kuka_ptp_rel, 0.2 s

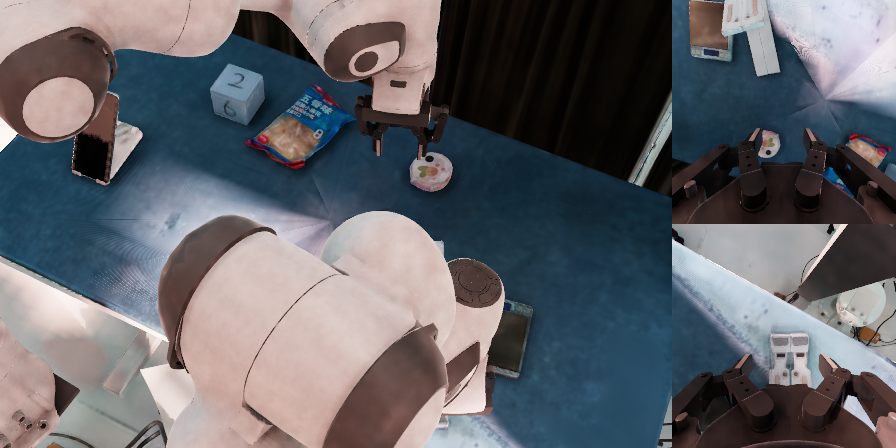R joints -16 -7 7 -172 3 163 91, 298 -304 52, -3 1 -100, -53 85 2, 85. L joints -14 29 -18 -96 4 123 83, 583 -87 175, -5 -7 -100, -35 94 -5, 53. Camera -158 -399 1193, 47 27 -84, 50 -86 0

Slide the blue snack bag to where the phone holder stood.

R: PTP_REL {A1 -1.30, A2 -5.19, A3 -2.34, A4 3.93, A5 -1.89, A6 -8.96, A7 -1.91}
R: GRIP(84.8)
L: PTP_REL {A1 3.23, A2 1.39, A3 0.36, A4 0.38, A5 2.43, A6 3.40, A7 10.47}
L: GRIP(53.6)
